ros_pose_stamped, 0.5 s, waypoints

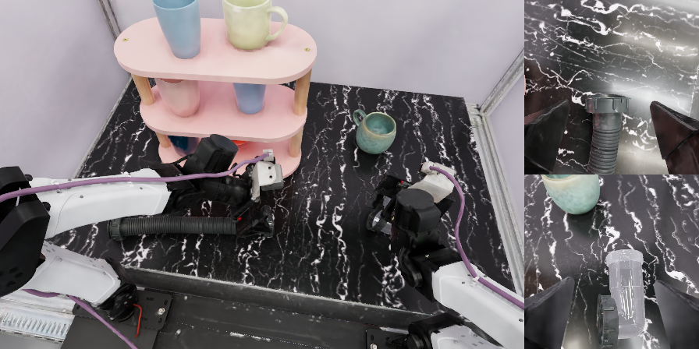R 305 -261 109, 92 -19 -33, -25 -96 -13, 87. L 226 31 108, 19 -81 -56, -97 -24 2, 87. Camera -121 -14 767, 55 9 -83, 16 -99 0
right_pose: {position: {x: 0.3055, y: -0.2608, z: 0.1089}, orientation: {x: 0.804, y: -0.141, z: 0.577, w: 0.018}}
right_gripper: {position: 0.0874}
left_pose: {position: {x: 0.2259, y: 0.0313, z: 0.1082}, orientation: {x: 0.699, y: -0.539, z: 0.366, w: 0.296}}
left_gripper: {position: 0.0874}

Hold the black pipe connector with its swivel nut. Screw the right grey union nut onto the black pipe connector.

right_pose: {position: {x: 0.3046, y: -0.2600, z: 0.0446}, orientation: {x: 0.803, y: -0.134, z: 0.581, w: 0.012}}
left_pose: {position: {x: 0.2311, y: 0.0290, z: 0.0434}, orientation: {x: 0.702, y: -0.536, z: 0.366, w: 0.294}}
